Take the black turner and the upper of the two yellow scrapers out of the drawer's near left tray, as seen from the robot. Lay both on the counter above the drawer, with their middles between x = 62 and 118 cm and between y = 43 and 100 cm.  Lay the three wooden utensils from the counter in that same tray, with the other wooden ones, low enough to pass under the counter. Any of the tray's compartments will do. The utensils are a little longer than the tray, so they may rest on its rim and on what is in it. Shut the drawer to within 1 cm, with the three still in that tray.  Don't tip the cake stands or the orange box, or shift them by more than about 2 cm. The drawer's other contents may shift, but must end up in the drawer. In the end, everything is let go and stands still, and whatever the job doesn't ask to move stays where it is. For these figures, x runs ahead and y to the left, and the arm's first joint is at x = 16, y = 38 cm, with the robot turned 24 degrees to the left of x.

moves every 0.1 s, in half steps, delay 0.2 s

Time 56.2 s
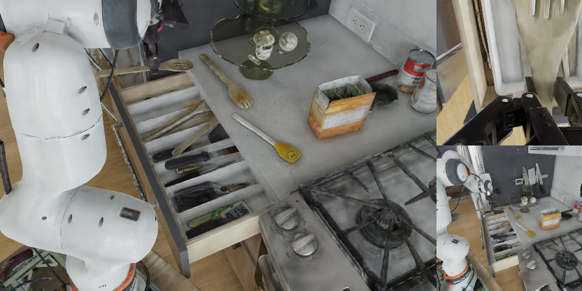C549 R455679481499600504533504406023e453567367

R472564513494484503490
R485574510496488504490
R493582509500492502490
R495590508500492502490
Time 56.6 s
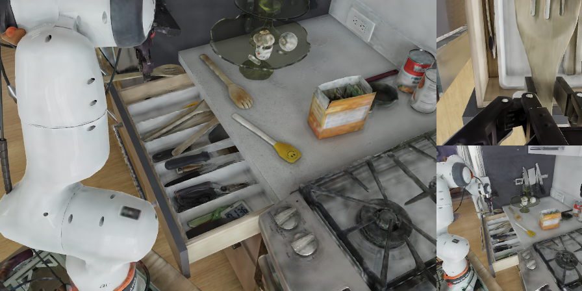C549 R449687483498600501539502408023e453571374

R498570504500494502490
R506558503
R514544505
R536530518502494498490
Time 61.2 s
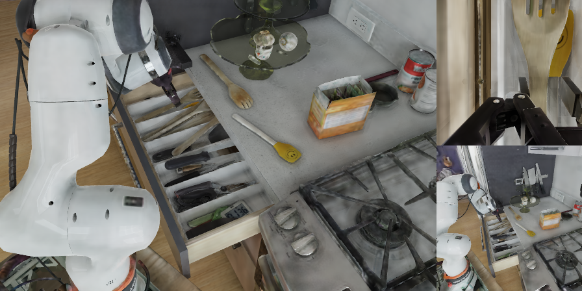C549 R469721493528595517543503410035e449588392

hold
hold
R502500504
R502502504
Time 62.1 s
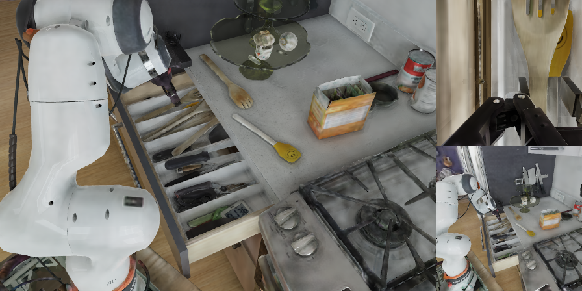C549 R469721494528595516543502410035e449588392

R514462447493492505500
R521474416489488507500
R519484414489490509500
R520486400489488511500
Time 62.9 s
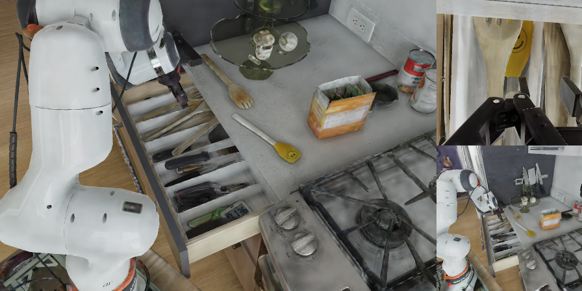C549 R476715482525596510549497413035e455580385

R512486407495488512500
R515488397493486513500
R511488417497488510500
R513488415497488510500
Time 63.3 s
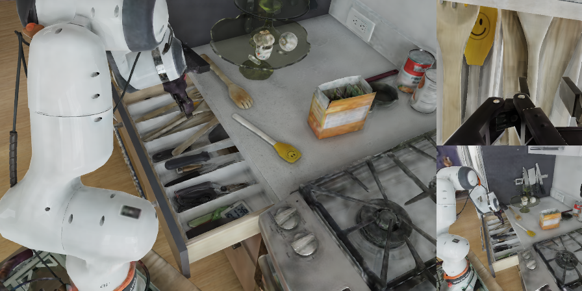C549 R480715471521598505554493416035e458576380

R510490419497490510500
R508492420497490510500
R507492430499490510500
R504498442501492508500
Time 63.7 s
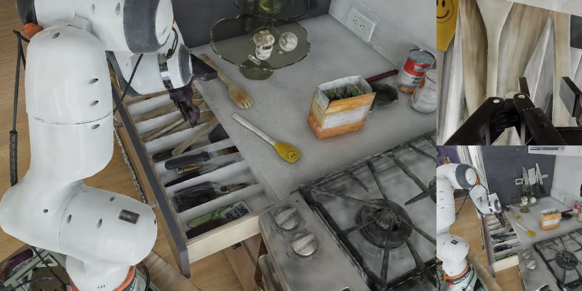C549 R484715460517599501558491419035e460573375

R501502452501494506500
R496502465504496504500
R493508475504498504500
R492510483506498505500
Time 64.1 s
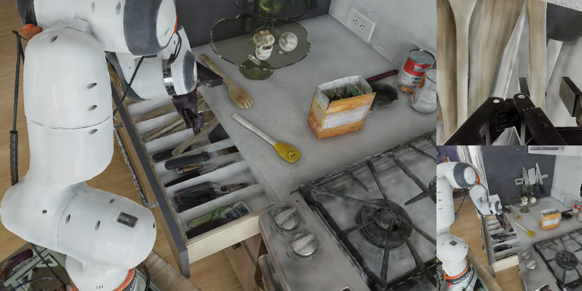C549 R486716453515599499561490422035e462571372

R493512487506498505500
R493516489506498503500
R495520491506500503500
R495524491506500503500
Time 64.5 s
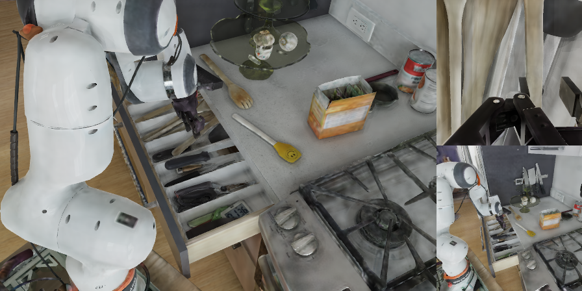C549 R485717452514599499562490422035e462571372

R497524494
R499518494
R501512494
R501508494
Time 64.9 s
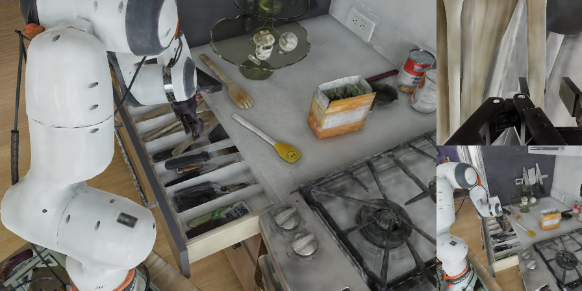C549 R485719451513599499562491422035e462572373

R502506496
R502506496
R503506494
R501504494
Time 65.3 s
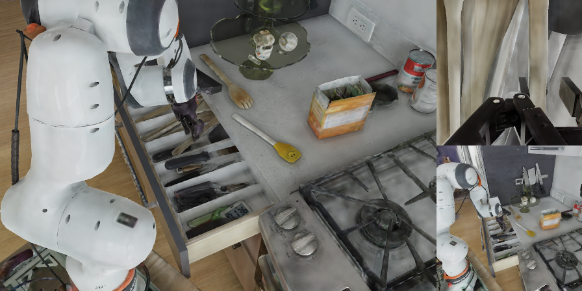C549 R485720452513599500562492422035e462572373

R498502496
hold
hold
hold
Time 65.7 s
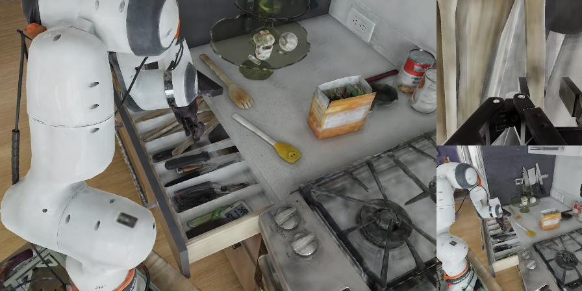C549 R485721451513599501562493422035e463572373

hold
R500514502500498500500
R502532504
R502540504
R504542502
R504534504
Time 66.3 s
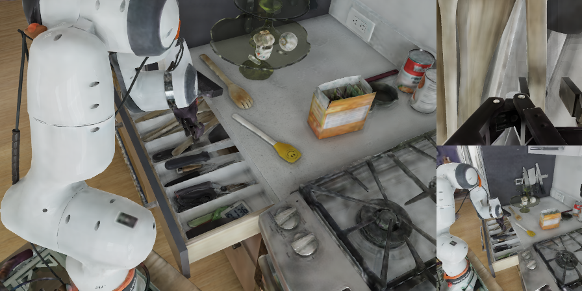C549 R485722451513599502562494422035e463573374

R505524507
R505514511
R505508513
R505504513498498498466
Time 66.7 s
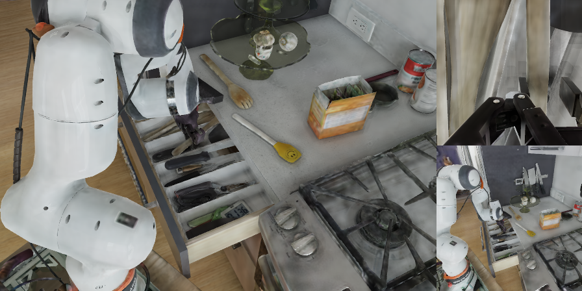C549 R485727449512599502563494422035e464575377

R503504512498498498466
R503504512498498498470
R503504510498500498478
R503506506498500498479
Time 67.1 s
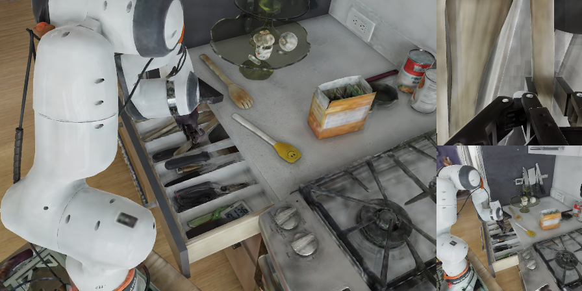C549 R485727450512599502563494423022e464575377

R502506502498500500479
R500506498
R500506498
R498506498
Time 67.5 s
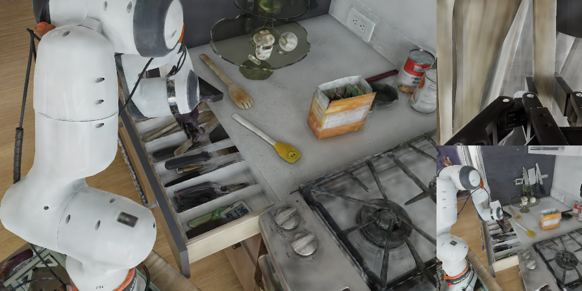C549 R486727451513599502564493423021e464575378

R498506498
R494466495493504507490
R493428493486504515490
R490422497486506517490
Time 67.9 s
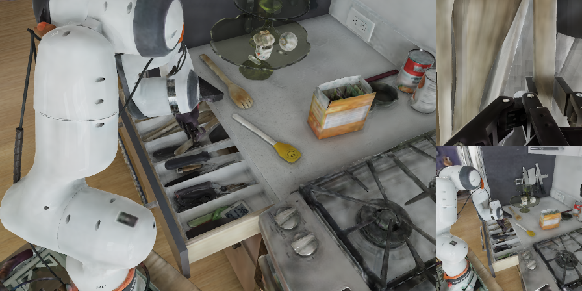C549 R486727451513599501564493423021e464575377

R492422499490504515490
R490436503497506510490
R481454506499508508490
R465468525501520506490
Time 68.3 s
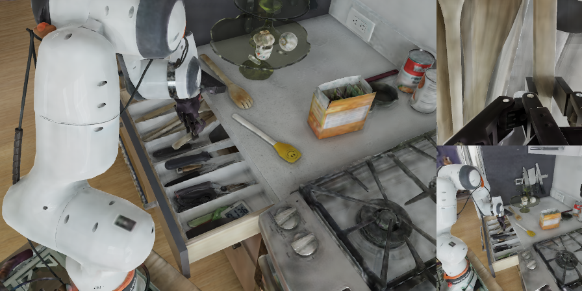C549 R485720453508600494560491421021e465574375

R456476540502528504490
R455480542502528502490
R455488544502528502490
R460494540502526502490
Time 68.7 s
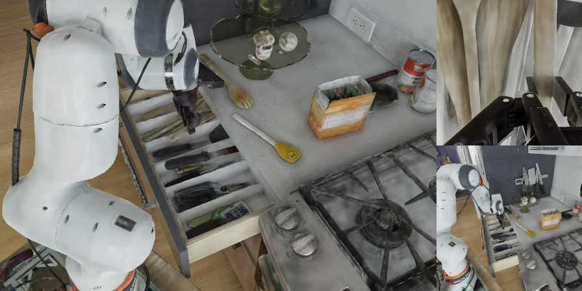C549 R482717456506600494553491416021e464574375

R466496535502522502490
R477498526502518500490
R484500518502514500490
R491504511504508498490
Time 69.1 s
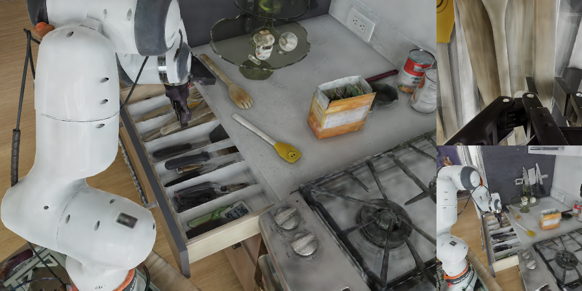C549 R476717462506600494543491410021e462576378

R495506506504506496490
R499506506507502495490
R501506506507502493490
R499508508509500493490
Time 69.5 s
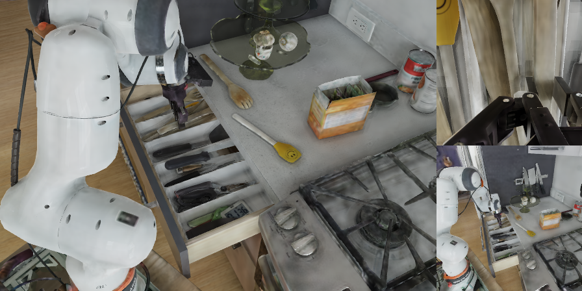C549 R475720463507599493539491408021e461577380

R499502506509500495490
R499498506508500497490
R500492504506500499490
R500488504506500501490
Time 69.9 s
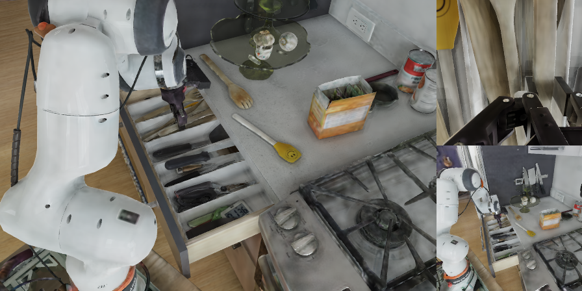C549 R475722464510599494538490408021e461578382

R500486504506500501490
R500486504506500501490
R500488502
R498488498
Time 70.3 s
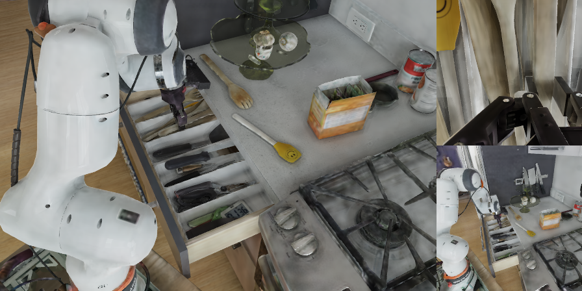C549 R475723464511599495538491408021e460579382

R499490494
R497490492
R497492490
R499494490
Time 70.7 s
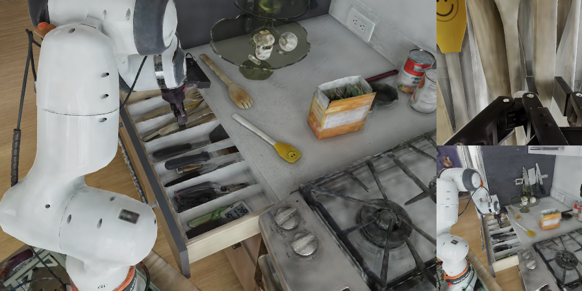C549 R475722466511599496538493408021e460578382

R499496494
hold
hold
hold
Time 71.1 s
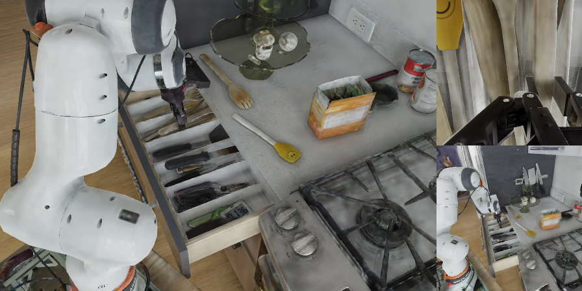C549 R475721464511599497538493408021e460577381

hold
R500502502500500500514
R500502502500500500512
R500502502500500500512
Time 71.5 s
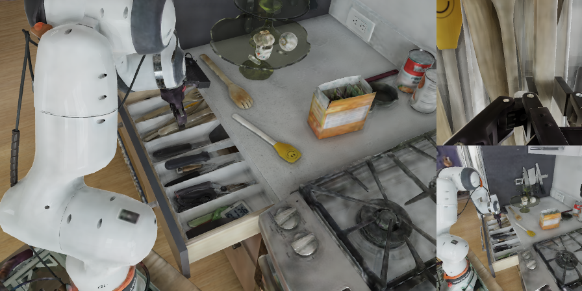C549 R475721464511599497538493408021e460577381

hold
hold
hold
hold
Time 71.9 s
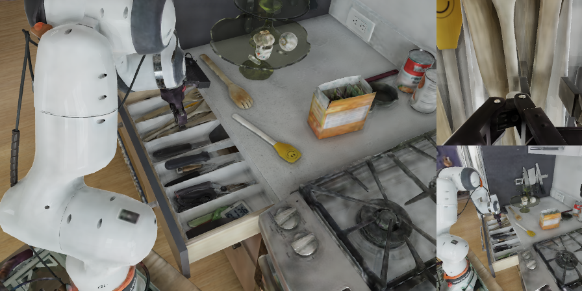C549 R475721464511599497538493408033e460577381

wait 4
R500480500
R498456498
R495452491500500502507
R492450483500500502507
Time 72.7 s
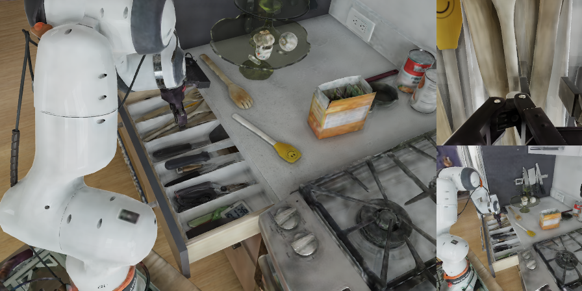C549 R475721464511599497538493408033e460577380

R479462452498502504505
R468472422497502508500
R458482401497504510500
R455484393501504510500
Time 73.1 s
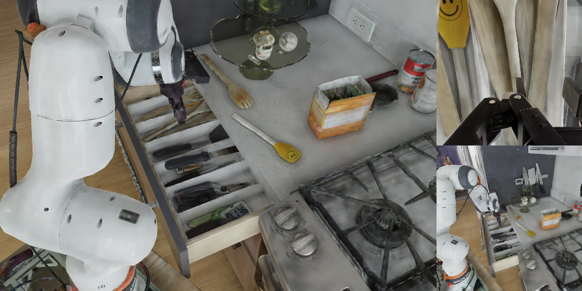C549 R474716464510600499536495407040e459574377

R459484393503502510500
R462488398505502511500
R468490406505502509500
R479490429503500506500
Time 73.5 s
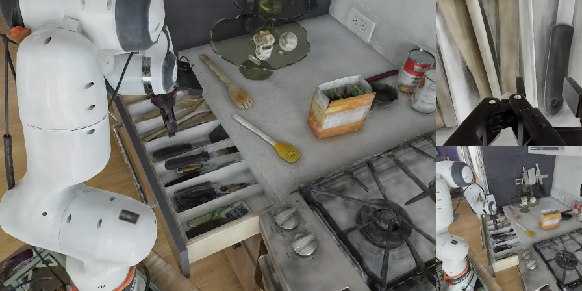C549 R467716451504600498533497406040e457569370

R487498448
R492506463502498502500
R497518476
R498526484
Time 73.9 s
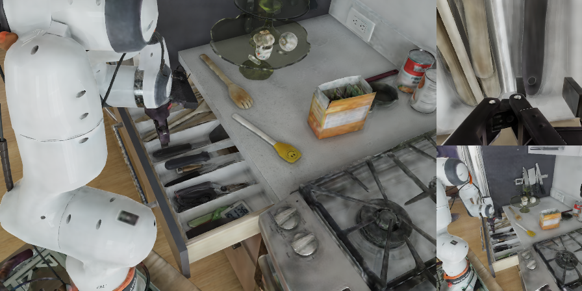C549 R463716442501600499531499405040e456566365

R499528490
R500530496
R502530498
R504530500
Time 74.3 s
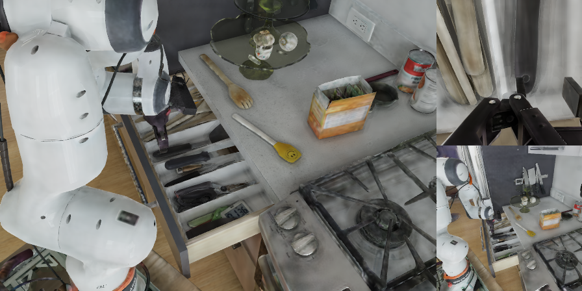C549 R462719439501600500531499405040e456566365

R504528500
R506528501
R506522503
R506516503
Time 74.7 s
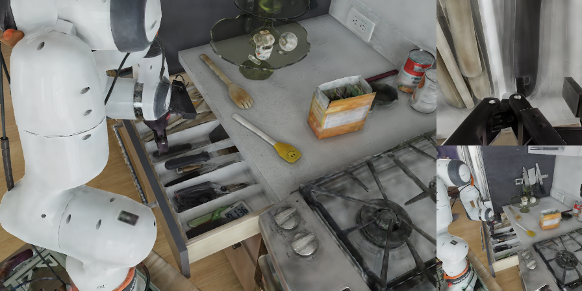C549 R462722439500600500531500405040e457568368

R506512505
R506508505
R506506505
R506506505
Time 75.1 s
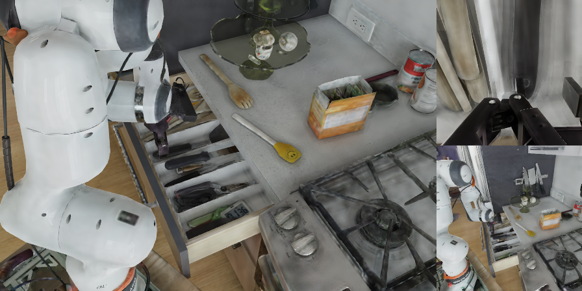C549 R462724438500600500531500405040e457568369

R506506505
R506506505
R503504506
R499502506
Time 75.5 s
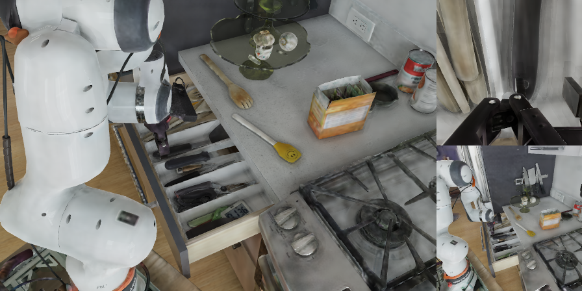C549 R462724438501600500532499405040e458569369

R497500506
R496498502
R496498500
hold
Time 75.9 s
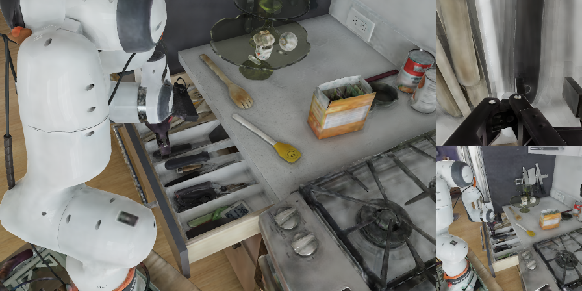C549 R463725439501600500532499405040e458569370

hold
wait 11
R525504515510502505500
R549508531519502508500
R547508531517502508500
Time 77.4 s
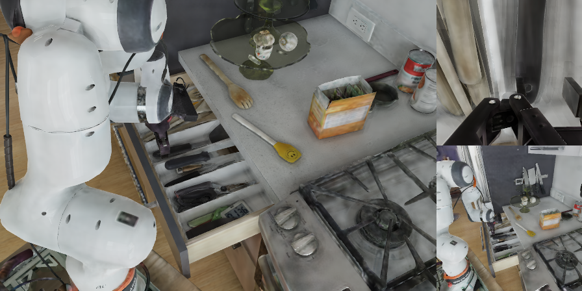C549 R463725439501600500531500405040e459569370

R536524520514500505500
R513538511508498503500
R495544512506496503500
R491546511504496502500
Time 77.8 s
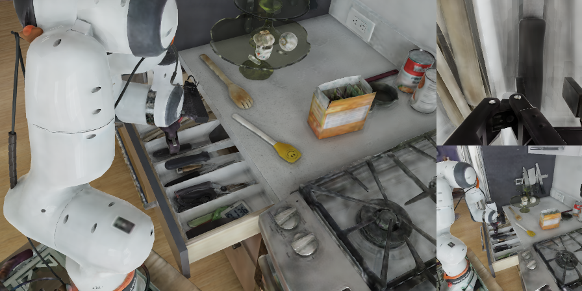C549 R470725442499600506529506404040e463570371

R495536514
R496528516
R499524512
R499522510
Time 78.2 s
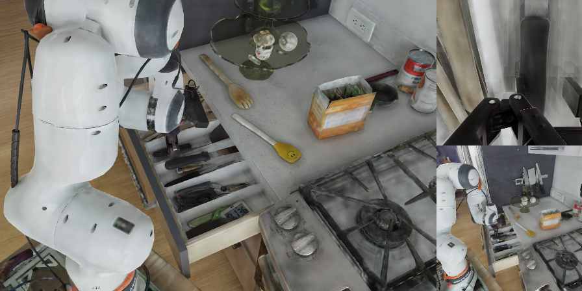C549 R469729442497600508528508404040e464572373

R499516512
R501512514502496498500
R501512512502496498460
R501512512502496498460
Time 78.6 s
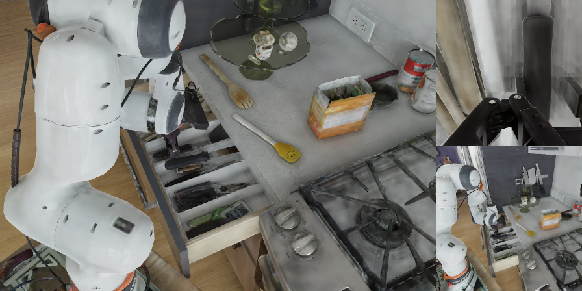C549 R468730442497600507528507404040e465573375

R501510510502496498464
R501508506502496498472
R502508504502498500472
R502508502500498500472
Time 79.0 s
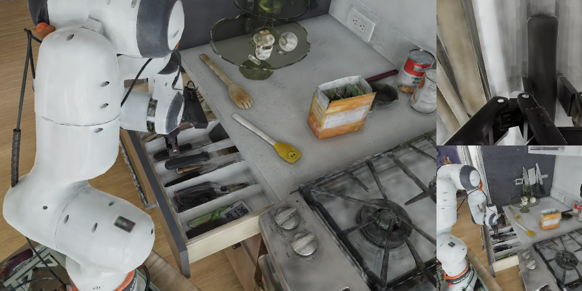C549 R468730443498600508530508405028e464574375

R502508500
R500508498
R500508498
R500508498
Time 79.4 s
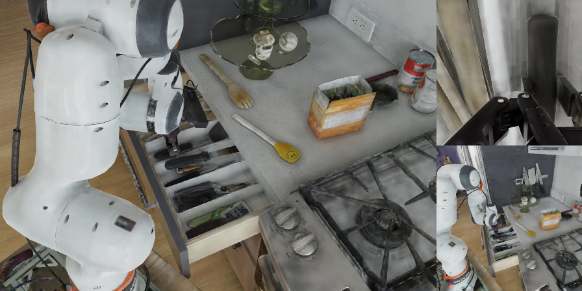C549 R469730444498600508531509405028e464574376

R496484496485500510490
R493458493472498521490
R489432489461498530490
R491410489456498536490
R493392487456496538490
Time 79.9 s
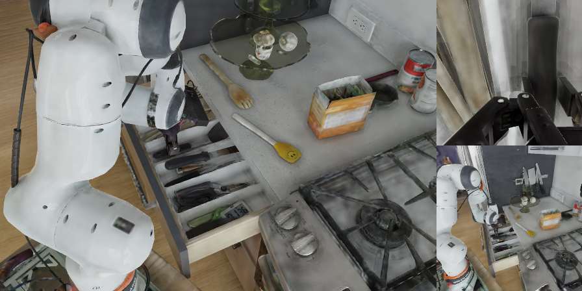C549 R467729443493600501531503405028e465574375

R490386485456496540490
R472382475462498538490
R455380469466500539490
R426378454479508532490
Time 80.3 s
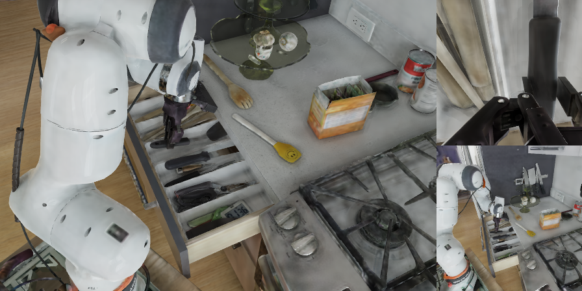C549 R467718443477595479533488407028e469573372

R406370440489514527490
R411352432504526517490
R438378435505520509490
R456368425514528501490
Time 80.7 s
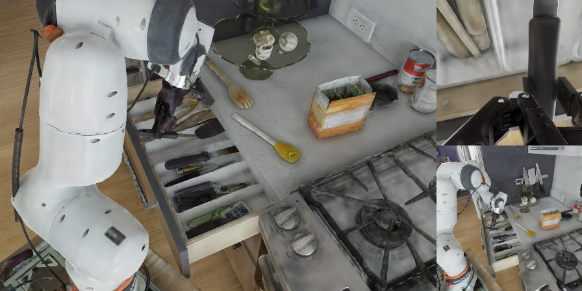C549 R457705441460587472531484406028e468570368

R482354426519532496490
R497336429525538493490
R507370434519528490490
R515362437521528488490
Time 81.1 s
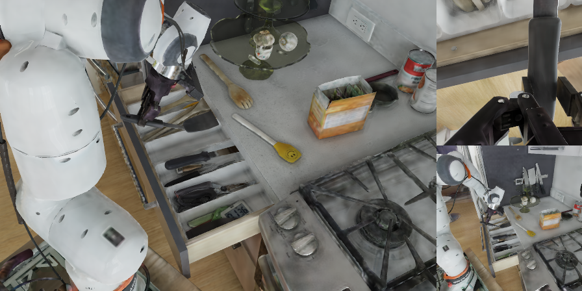C549 R450688438453587485518492402028e457562354

R518360440521530490490
R514394447515524493490
R507428450509518495490
R497466455500512498490
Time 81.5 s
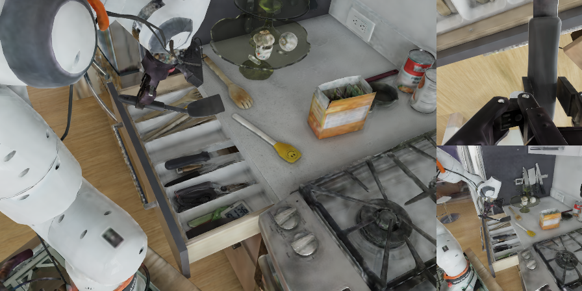C549 R453669435456590502505504400028e444557335

R490490463496508500490
R489498467494506501490
R489498473494506501490
R492494477496506502490
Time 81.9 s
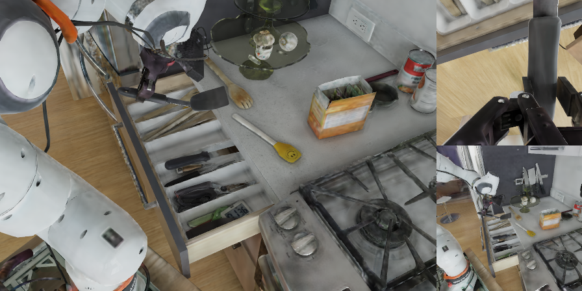C549 R455663433458591507501508400028e438557326

R496490483
R497492490
R498494496
hold
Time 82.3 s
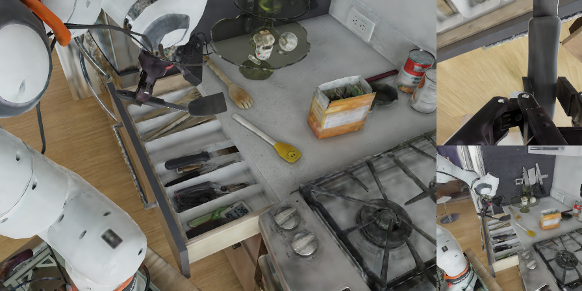C549 R454663430457590506498506400028e436557325

hold
R502502502
R502504504
R502502504
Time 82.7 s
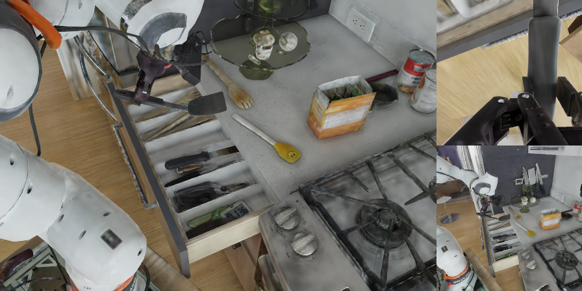C549 R453662429458591506498506400028e434558324

R500502504
R500502504
R500502504
R500502504
R500502504
R500500504
R502500504
R502498504
R502498504
R501496506
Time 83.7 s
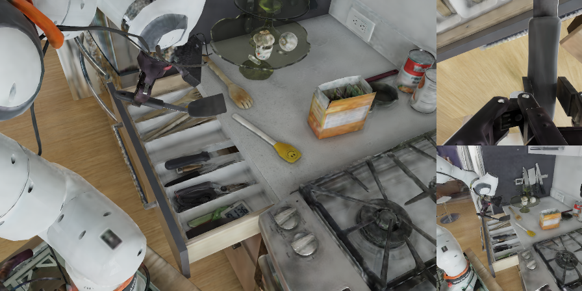C549 R453662429458590506498506400028e435558324

R531504507500506496490
R559510510499514492490
R587518511497522490490
R582518508495520489490
R588522509493522489490
R592522510493524487490
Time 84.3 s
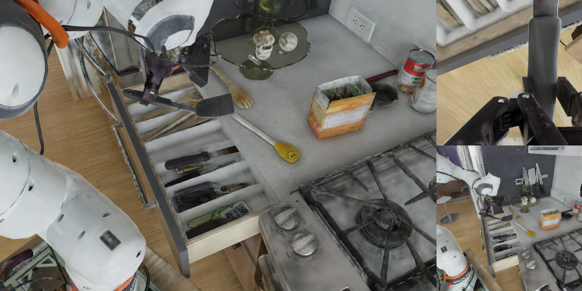C549 R460663431460591509492506401028e436557326

R599524510492526485490
R582520508493522487490
R584520509493522487490
R587520511493524485490
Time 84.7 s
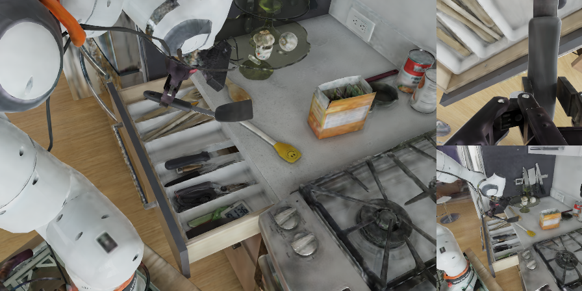C549 R472666432465593511482505402028e439557329

R599522510492526485490
R582518508493520487490
R586518509493522487490
R589520511493524487490
